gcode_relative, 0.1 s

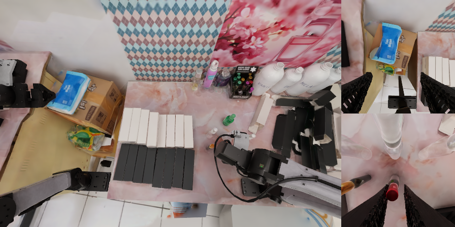R 142 -245 66, 33 -7 -94, -16 -99 2, 30. L 274 445 314, 49 1 -87, 1 -100 0, 94. Camera 67 -3 705, 36 3 -93, 3 -100 -2

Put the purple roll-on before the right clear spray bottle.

T1 G91 G1 X-0.7 Y0.0 Z2.8
